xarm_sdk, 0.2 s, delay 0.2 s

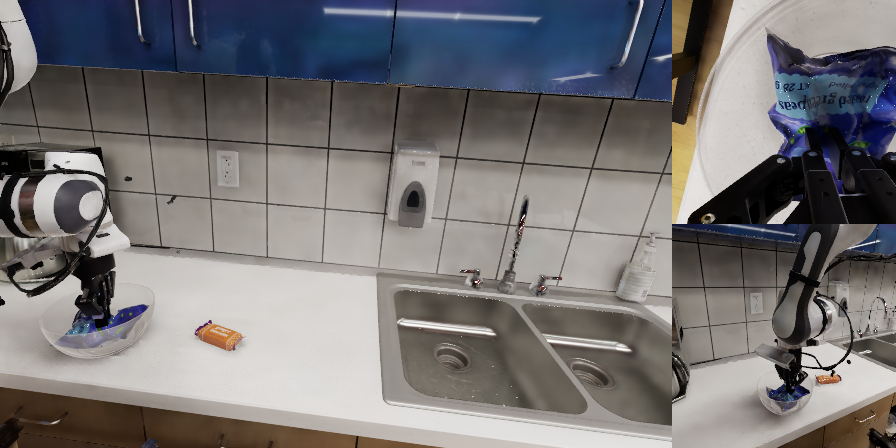R 474 157 68, 0 0 -100, 94 35 0, 12. Camera -72 -358 499, 95 7 -31, 9 -99 6
arm.set_servo_cartesian([474.2, 156.6, 67.9, -179.9, 0.2, 110.5])
arm.set_gripper_position(120)

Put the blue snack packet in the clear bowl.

arm.set_servo_cartesian([474.6, 157.0, 67.6, -179.7, 0.1, 110.9])
arm.set_gripper_position(0)
